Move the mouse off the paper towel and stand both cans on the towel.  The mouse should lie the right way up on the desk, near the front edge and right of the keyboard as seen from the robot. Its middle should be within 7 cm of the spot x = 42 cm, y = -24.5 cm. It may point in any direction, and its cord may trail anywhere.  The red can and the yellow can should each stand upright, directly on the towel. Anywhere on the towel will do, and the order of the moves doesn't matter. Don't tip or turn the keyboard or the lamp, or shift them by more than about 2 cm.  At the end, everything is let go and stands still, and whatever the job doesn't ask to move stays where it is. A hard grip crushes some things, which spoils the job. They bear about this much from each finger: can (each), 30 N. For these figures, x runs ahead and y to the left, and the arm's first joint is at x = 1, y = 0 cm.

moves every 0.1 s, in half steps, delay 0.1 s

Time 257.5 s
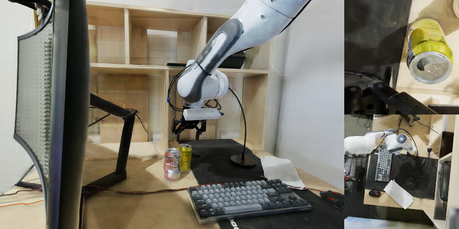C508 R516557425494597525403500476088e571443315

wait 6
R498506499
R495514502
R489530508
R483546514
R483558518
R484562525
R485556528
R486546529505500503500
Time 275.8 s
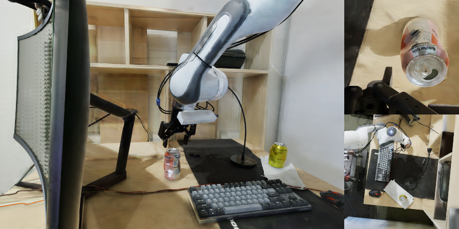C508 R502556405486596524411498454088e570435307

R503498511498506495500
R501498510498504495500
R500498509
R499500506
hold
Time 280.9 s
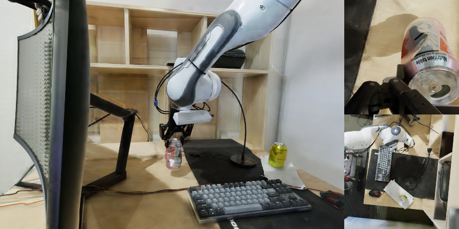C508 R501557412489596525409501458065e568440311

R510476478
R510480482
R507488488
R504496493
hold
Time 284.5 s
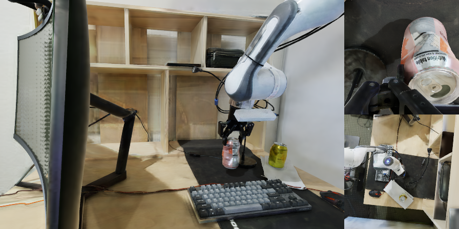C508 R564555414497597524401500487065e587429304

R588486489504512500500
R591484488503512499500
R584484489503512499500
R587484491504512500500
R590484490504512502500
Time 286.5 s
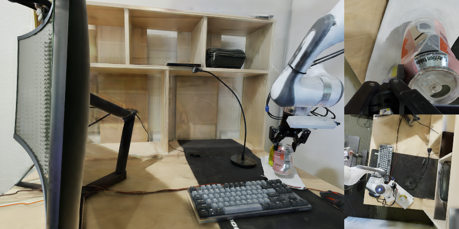C508 R617561414503597524401500514065e601430306

R505516512
R505516512
R505516512
R504516509
R504512509
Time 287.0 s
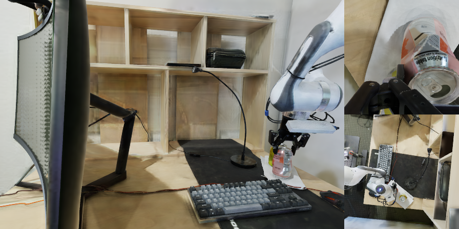C508 R617565414503597524401500514065e601432308

R504506509
R504502509
R504502509
R503504506
R504504505
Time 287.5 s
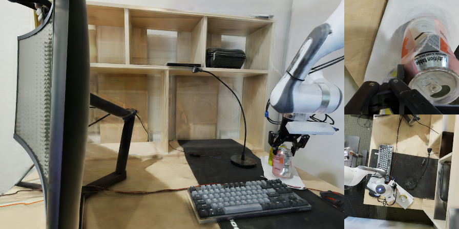C508 R618566415503597525401500514065e601432309

R504504502
R502504501
R503504499
R501504498
R501504498
R501504498
R501504498
R501504498
R501504498
R501504498
R501504498500500500524
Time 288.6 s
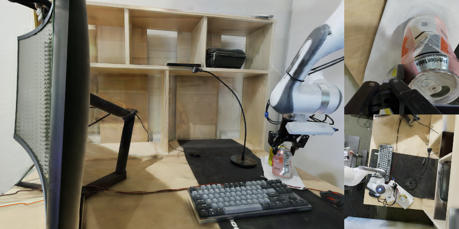C508 R618566415503597526401500514065e602433309

R501504498500500500524
R501502498500500500521
R498490504502500501511
R494482506
R494480506
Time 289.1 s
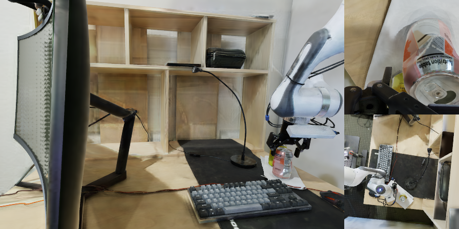C508 R619568415504597525401500514088e602434310

R495484502
R493488496
R493490492
R496492491
R497496489
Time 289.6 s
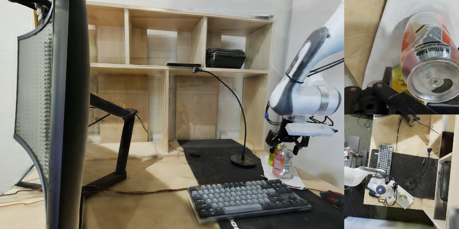C508 R618567416504596526401500514088e602434310

R500498488
R499490486
R499480486
R499450481
R497424476
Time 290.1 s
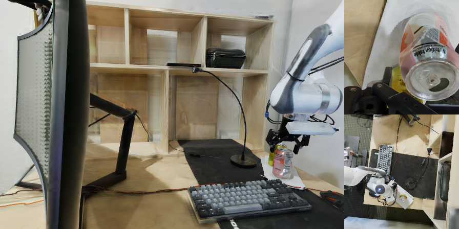C508 R618565415503596527401500514088e601432308

R497404469
R497392464
R498410467
R499432470
R501464478
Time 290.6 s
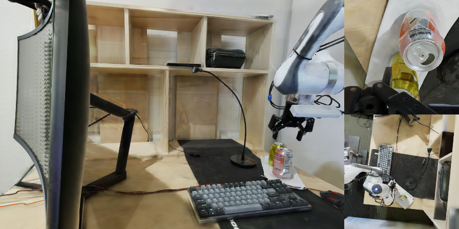C508 R617547411503596527401499514088e600424297

R503488486
R504502493
R505508498
R506506501
R507504504
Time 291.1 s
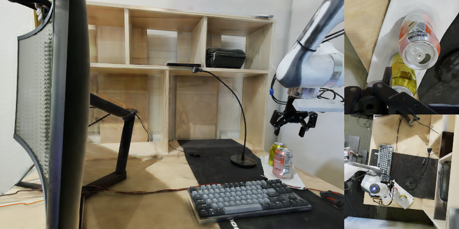C508 R616545409503596526401499514088e599422293

R506502506
R504502505
R503502506
R502502505
R501502507
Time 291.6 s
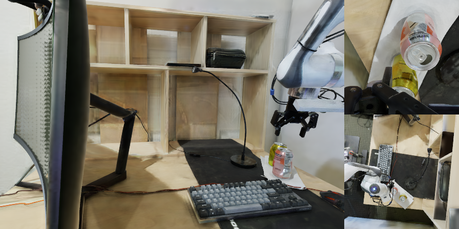C508 R617545409503597526401499514088e599422293

R501502507
R501502507
R500502504
hold
hold
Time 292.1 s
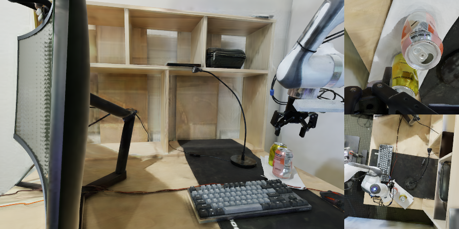C508 R617546410503597526401500514088e600423294

hold
hold
hold
hold
hold
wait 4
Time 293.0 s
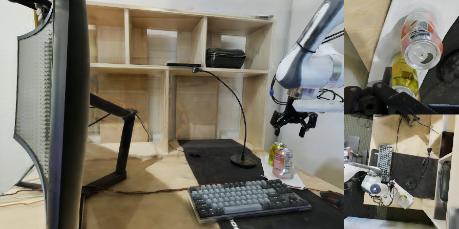C508 R617546410503597526401499514088e600423294

hold
hold
hold
hold
hold
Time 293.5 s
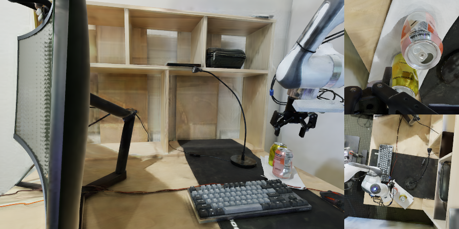C508 R617546410503597526401499514088e600423294

done
